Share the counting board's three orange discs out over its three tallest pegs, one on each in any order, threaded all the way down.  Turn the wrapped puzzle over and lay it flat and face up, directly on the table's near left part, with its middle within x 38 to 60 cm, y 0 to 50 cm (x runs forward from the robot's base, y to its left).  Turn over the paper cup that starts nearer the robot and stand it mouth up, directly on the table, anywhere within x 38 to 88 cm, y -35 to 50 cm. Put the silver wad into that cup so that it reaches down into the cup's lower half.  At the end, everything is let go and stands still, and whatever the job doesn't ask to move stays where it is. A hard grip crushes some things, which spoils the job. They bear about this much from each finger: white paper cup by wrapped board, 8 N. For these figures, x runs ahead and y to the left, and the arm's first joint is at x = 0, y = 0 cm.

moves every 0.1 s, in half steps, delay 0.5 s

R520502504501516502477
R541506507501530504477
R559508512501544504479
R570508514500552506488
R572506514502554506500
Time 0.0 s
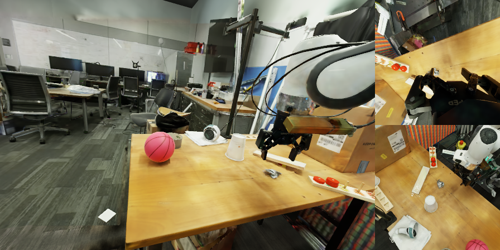C517 R579557360511598513401511503081e629442260

R570504512503556508500
R569502511503556508500
R566502509503556508500
R568502509503556508500
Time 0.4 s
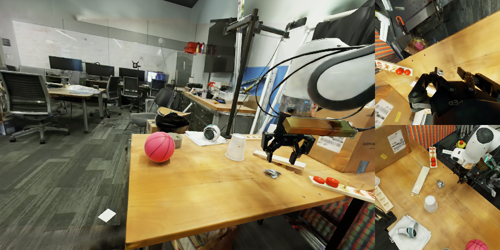C517 R586558361513599511402510519058e629442260

R568502509503556508500
R568500509503556508500
R568500509504556507500
R568502509504556507500
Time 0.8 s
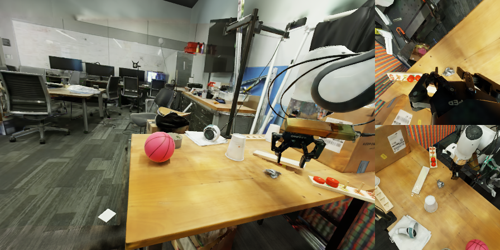C517 R596560364513599508411508544058e629441261

R566502509505556509500
R566502509503556509500
R566504509503556509500
R567504511503556508500
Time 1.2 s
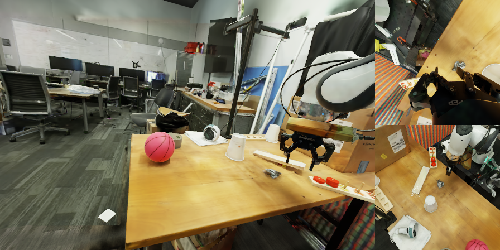C517 R606561366512599505426506567058e629441261

R565506512503556508500
R563508512503556508500
R562510515503556508500
R563512517503556508500
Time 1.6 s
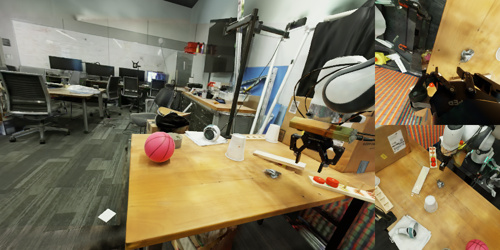C517 R616562367510599503446503584058e629441262

R563512517503556508500
R563512519501556510500
R562510521501556510500
R542506519501540508500
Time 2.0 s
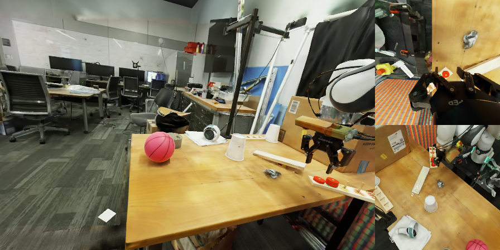C517 R626563369508600501470501595058e629441263

R539506521502538506500
R532508521502536506500
R532510521502536506500
R525506517502526506500
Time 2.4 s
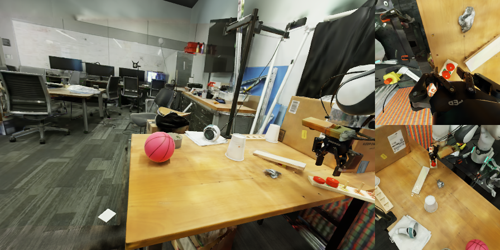C517 R635565370506600500497500600058e630441266

R523508518500524506500
R518506517500522506500
R518506517502522506500
R518506517501520504500
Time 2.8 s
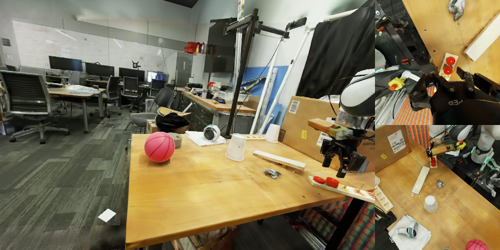C517 R641566371504600500514499599058e631441268

R518508517501520504500
R520508516501520504500
R518506515501516504500
R513502515501512504500
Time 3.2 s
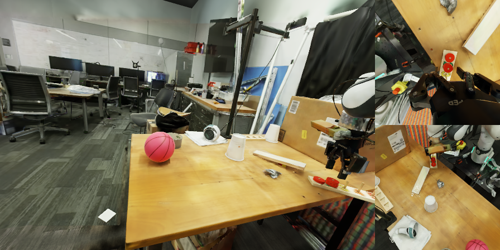C517 R644568372503600500523500597058e632441270

R507500515501508504500
R503498514501506504500
R502496512501506504500
R502496512501506504500
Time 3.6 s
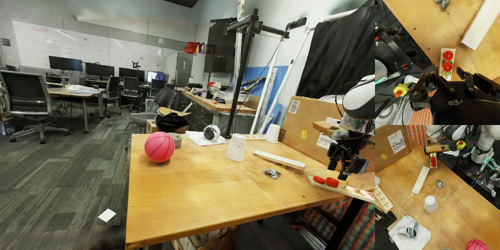C517 R646569372502600500530499595058e632441272

R503498509
R503500508
hold
hold
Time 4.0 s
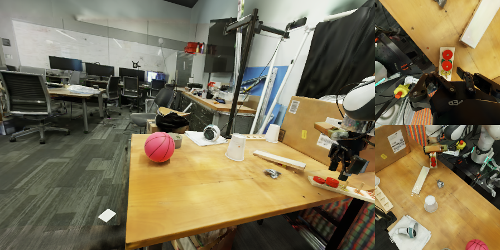C517 R647569373502600500532499595058e633441273

hold
hold
hold
hold
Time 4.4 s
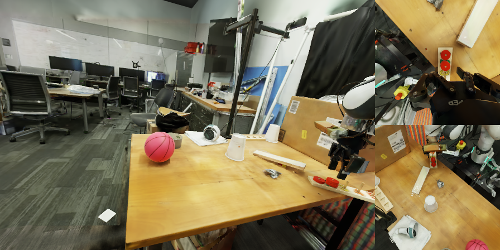C517 R647569374500600501534499594058e633441273

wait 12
R501510496
R501518496
R501520496
R501526496
R501530497
R502532499
R502532499
R502532499
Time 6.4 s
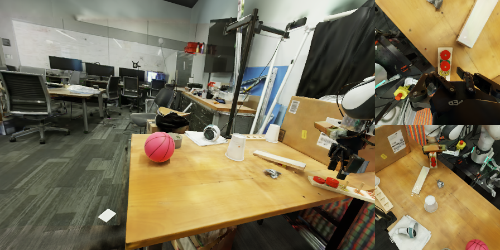C517 R647570374500600500534500594058e633441274

R503530501
R503524501
R504518501
R504514501
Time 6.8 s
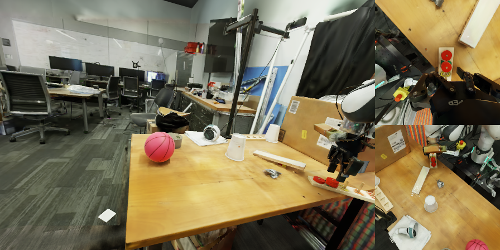C517 R647572373500600500534500594058e633442275

R504512501
R504510501
R504510501
R504510499
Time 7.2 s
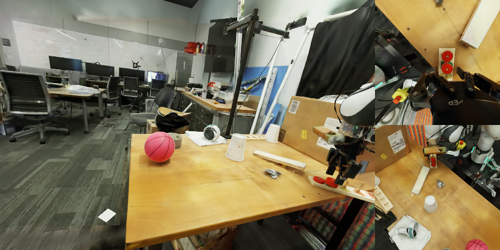C517 R647575373500600500534500594058e634442277

R504508499
R504504499
hold
hold
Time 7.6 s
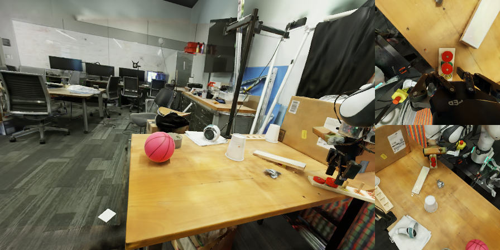C517 R647575374500600500534500594058e634442278

hold
hold
hold
R500498500499500498460
